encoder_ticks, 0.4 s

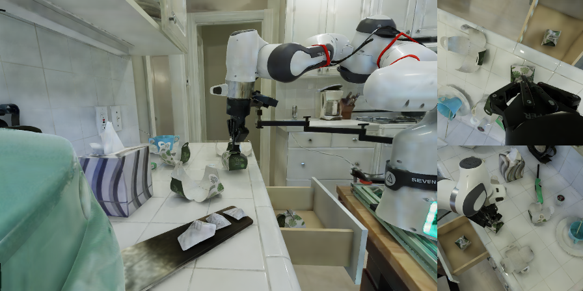R joints -107 67 101 -140 -79 99 12, 450 -143 292, 8 -18 -98, -39 90 -19, 2. Camera 428 550 450, 11 -97 -21, -99 -11 -2
836,2812,3197,451,1149,3170,2187,2

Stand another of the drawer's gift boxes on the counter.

843,2785,3182,456,1136,3192,2191,0
